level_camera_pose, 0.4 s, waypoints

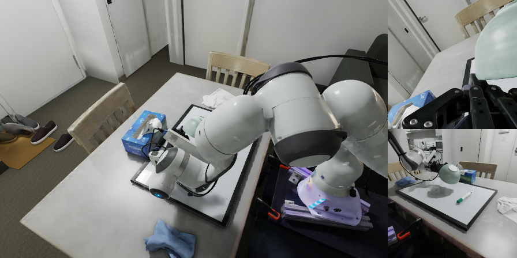R -53 666 661, 18 10 98, 82 53 -20, 5. Camera 799, 0 71 70, 100 0 0
R487667415518510598582553480005

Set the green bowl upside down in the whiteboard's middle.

R488682415518509598587545480000
